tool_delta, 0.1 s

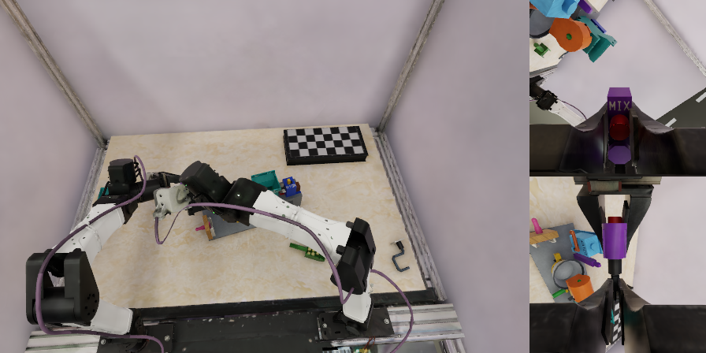R -161 696 445, -54 62 57, -10 -72 69, 9. L -207 737 481, 83 32 46, -11 -72 69, 24. Camera 983, 0 83 56, 100 0 0

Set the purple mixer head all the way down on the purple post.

R500500499500499500525 L500500500500500500476
